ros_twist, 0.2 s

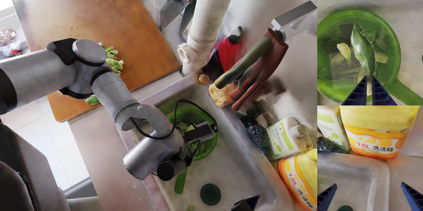R 437 -217 252, 80 13 -59, 17 -99 1, 103. L 369 42 113, 44 -1 -90, -12 -99 -5, 10. Camera 227 -32 854, 17 30 -94, 87 -49 0

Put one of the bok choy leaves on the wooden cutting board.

right_twist: {linear: {x: 0.000, y: 0.000, z: 0.000}, angular: {x: 0.00, y: 0.00, z: 0.00}}
right_gripper: {position: 0.103}
left_twist: {linear: {x: -0.001, y: 0.002, z: 0.000}, angular: {x: 0.00, y: 0.00, z: 0.00}}
left_gripper: {position: 0.005}
